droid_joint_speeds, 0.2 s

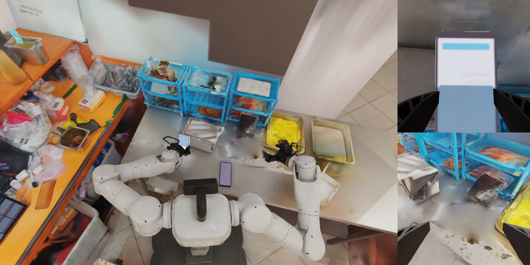R joints 43 39 -26 -119 44 49 46, 362 -410 260, 75 32 -58, 39 -92 0, 89. L joints 16 -38 13 -115 82 -6 -44, 499 84 110, 73 -29 -62, 33 94 -5, 72. Camera -191 24 1314, 54 -3 -84, -4 -100 1

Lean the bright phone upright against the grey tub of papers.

[0.00, 0.00, 0.00, 0.00, 0.00, 0.00, 0.00, 0.01, 0.37, -0.22, 0.21, 0.35, 1.06, 0.79, 0.22, 0.39]
